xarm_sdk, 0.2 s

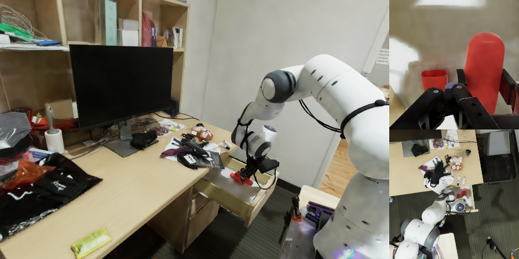R 440 402 -121, 2 16 -99, -94 34 4, 39. Camera -580 163 603, 78 47 -42, 55 -83 11
arm.set_servo_cartesian([439.9, 401.8, -121.3, 177.9, 8.8, -110.1])
arm.set_gripper_position(380)

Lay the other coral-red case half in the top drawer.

arm.set_servo_cartesian([439.1, 405.6, -181.6, 179.7, 9.7, -108.8])
arm.set_gripper_position(2)
